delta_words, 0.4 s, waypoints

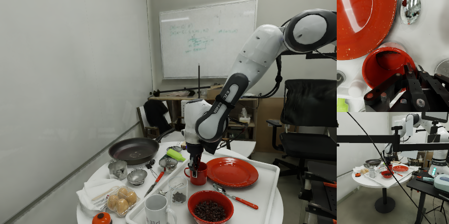R 98 512 771, 0 100 0, -44 0 -90, 8. Camera 583, -1 27 96, 100 5 0

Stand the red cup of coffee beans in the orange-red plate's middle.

R right 5 up 43 near 3 tipaway 0 close 8
